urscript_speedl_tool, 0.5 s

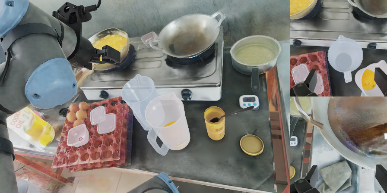R 444 360 279, 12 88 46, 97 -2 -22, 88. L -242 357 455, 7 87 49, 99 1 -17, 87. Camera 778, -24 74 63, 95 31 0

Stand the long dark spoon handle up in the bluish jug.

speedl(in_tool([0.000, 0.000, 0.000, 0.00, 0.00, 0.00]), a=5) # right
rq_move(0) # right
speedl(in_tool([-0.069, 0.233, 0.075, 0.35, -0.04, -0.68]), a=5) # left
rq_move(77) # left
